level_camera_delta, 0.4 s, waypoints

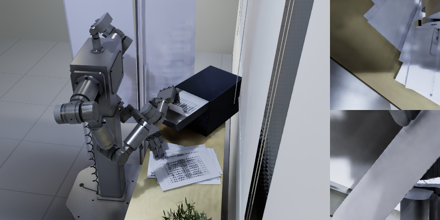R 28 1109 1648, 27 95 19, -56 31 -77, 0, tips -61 -84 118, -59 -91 115, -31 -92 92, -6 -90 64. L -88 1348 1564, -11 99 -4, 83 7 -55, 95, tips -60 62 142, -80 167 130, -60 197 128, -11 105 32. Camera 1374, 0 56 83, 100 0 0

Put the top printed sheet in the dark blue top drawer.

R506500505501500499500t500500501i500500500m500500500 L500500500500500500501t500500500m500500500r500500500
